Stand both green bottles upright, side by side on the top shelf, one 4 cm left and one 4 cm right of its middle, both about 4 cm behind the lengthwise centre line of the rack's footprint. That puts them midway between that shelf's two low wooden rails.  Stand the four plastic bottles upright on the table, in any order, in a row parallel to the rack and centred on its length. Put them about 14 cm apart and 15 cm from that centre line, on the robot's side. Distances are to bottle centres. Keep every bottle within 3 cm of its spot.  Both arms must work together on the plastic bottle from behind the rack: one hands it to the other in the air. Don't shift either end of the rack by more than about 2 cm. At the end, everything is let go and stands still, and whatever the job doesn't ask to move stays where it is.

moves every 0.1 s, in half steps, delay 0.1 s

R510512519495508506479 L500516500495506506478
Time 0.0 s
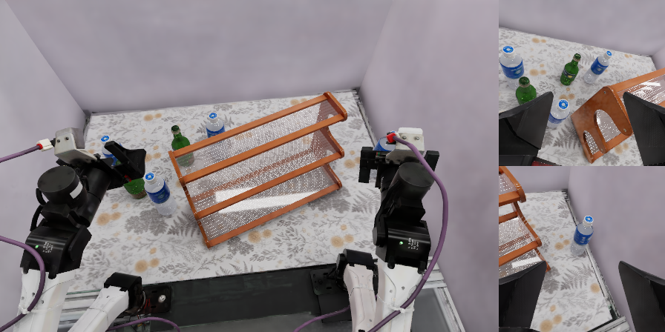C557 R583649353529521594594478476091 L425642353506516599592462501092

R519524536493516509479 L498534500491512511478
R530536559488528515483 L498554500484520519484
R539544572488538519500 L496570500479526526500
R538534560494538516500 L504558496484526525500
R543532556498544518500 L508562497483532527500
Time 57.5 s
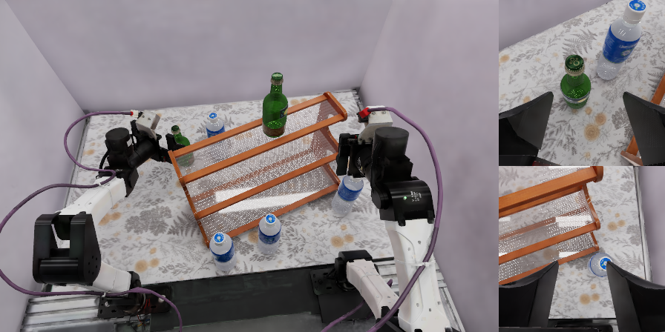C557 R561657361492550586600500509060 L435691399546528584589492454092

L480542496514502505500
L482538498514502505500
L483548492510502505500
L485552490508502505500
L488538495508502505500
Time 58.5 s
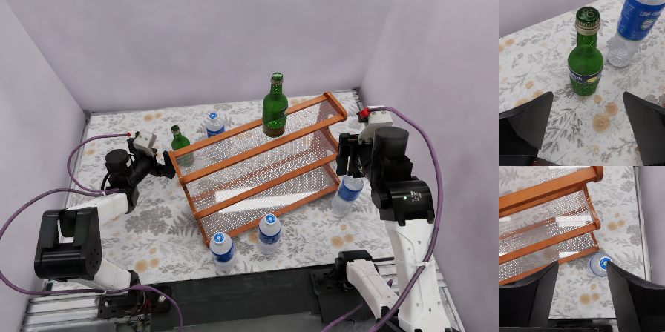C557 R561657361492550586600500509060 L429702395542524588591495458092

L493534493504502504500
L492530495504502504500
L494524495504504504500
L494516499504504504500
L496514500504504504500
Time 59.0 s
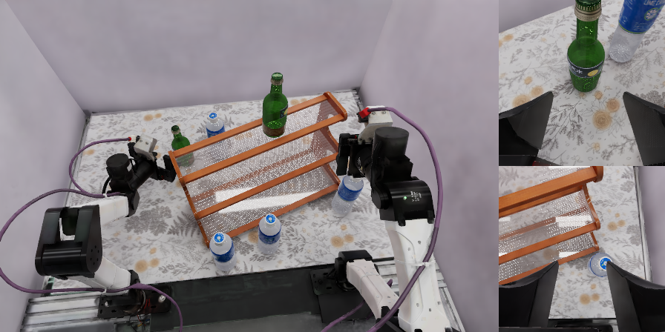C557 R561657361492550586600500509060 L429705394541524588591495458092

L496518498502504504500
L498518498502504504500
L498518498
L502510498
hold
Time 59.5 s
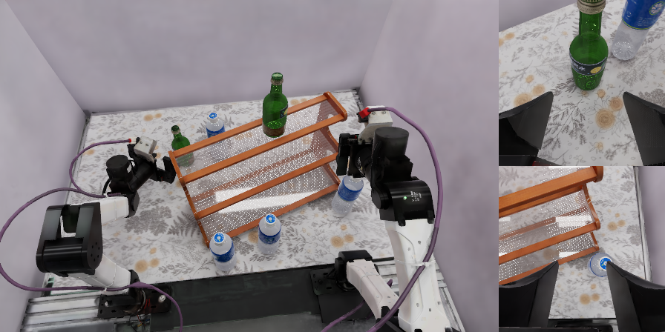C557 R561657361492550586600500509060 L428707394541524588591497458092

L502496498
hold
hold
hold
hold
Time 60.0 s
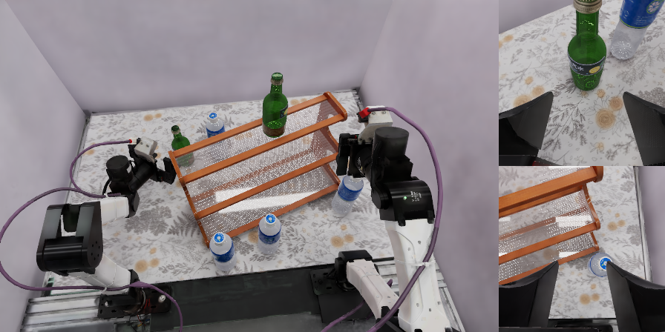C557 R561657361492550586600500509060 L428707394542523587590498457092

L512510525
L525522549
L527522553
L533514572
L536498582508496501500
L530488581512496499500
L527494571508496499500
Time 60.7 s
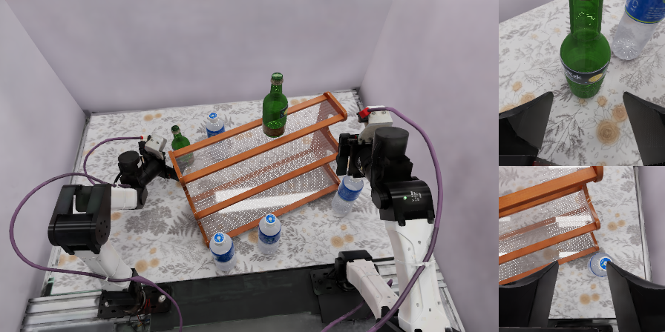C557 R561657361492550586600500509060 L433715402544527586589497455092

L522494558506494497500
L519490552506494497500
L519488548506494497500
L517486536504496496500
L513484531504496496500
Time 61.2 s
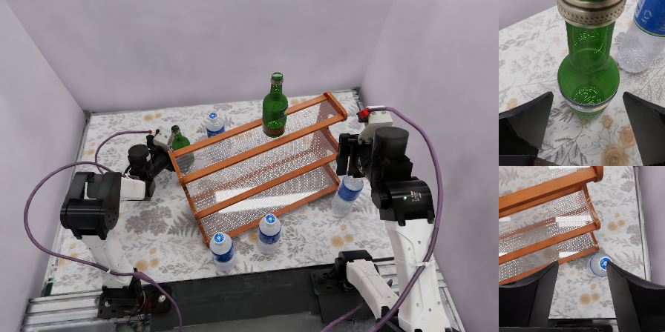C557 R561657361492550586600500509060 L436718409544526586589499455092

L511482527504496496500
L512484523504496496500
L512486519502496496500
L512486517502496496500
L510484519502496496500
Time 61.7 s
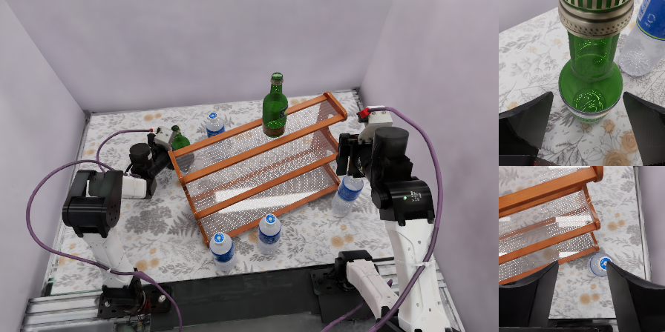C557 R561657361492550586600500509060 L436718411543526586590499455092

L510484519502496496500
L509486515502498496460
L505494509500498498460
L500502502500498498460
L496504502500498500460
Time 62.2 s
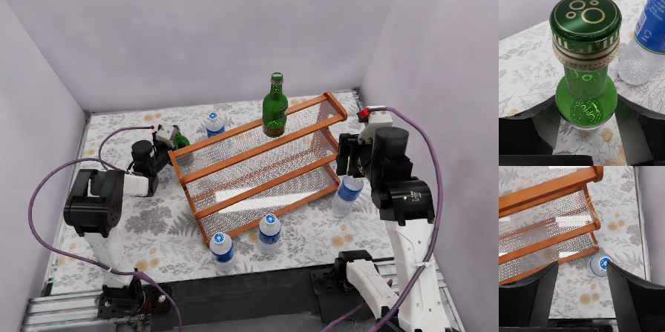C557 R561657361492550586600500509060 L438715413543524587590499456062

L498504500500500500460
L498502500498500500460
L498486498
L498470498
L497438492
L496406483
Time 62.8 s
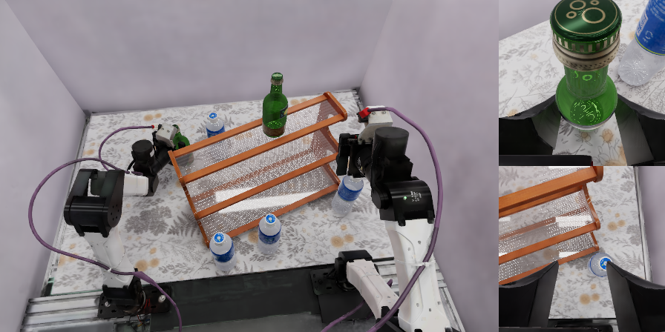C557 R561657361492550586600500509060 L437715414542524587590498457062

L496388476
L496370478508500499490
L501372492520502498490
L501374508528502499490
L504378518534504499490
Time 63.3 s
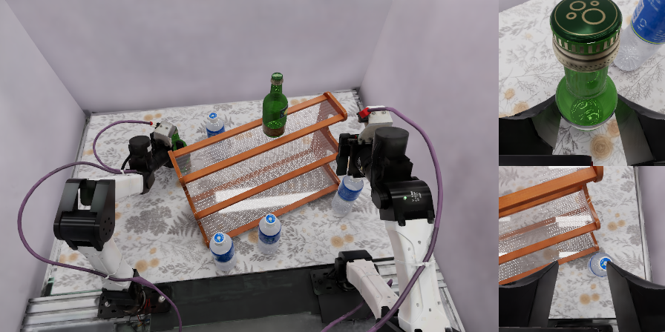C557 R561657361492550586600500509060 L436714407540538583591492459062

L504380522536504500490
L504374524540504498490
L503370528542504498490
L505372527540504498490
L506384525538504498490
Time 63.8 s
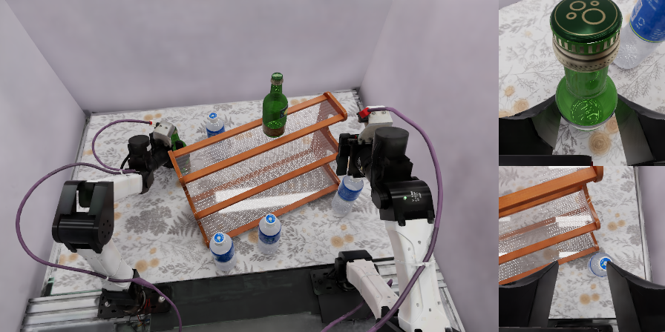C557 R561657361492550586600500509060 L436712407540538583591492460062

L506410521532504499490
L505446513522504500490
L503484506510504501490
L500506502
L498512500
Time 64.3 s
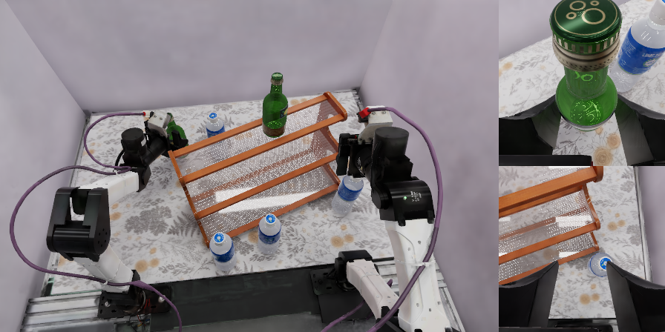C557 R561657361492550586600500509060 L437698410542524588590498457062

L498512500
L496514502
L496514502
L506488497
L519462492498502500490
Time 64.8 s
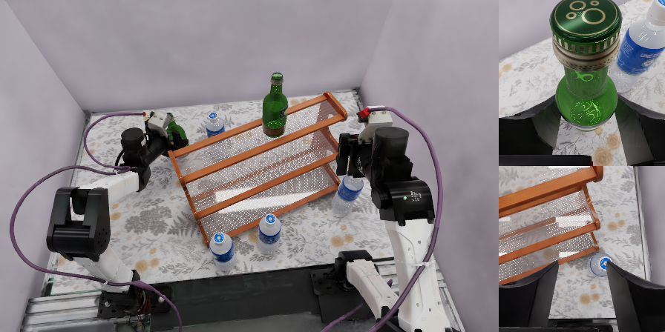C557 R561657361492550586600500509060 L438697410543523587590498456062

L536422483
L547384476498504500490
L561350468500506500490
L564338464500508500490
L558354457496504500490
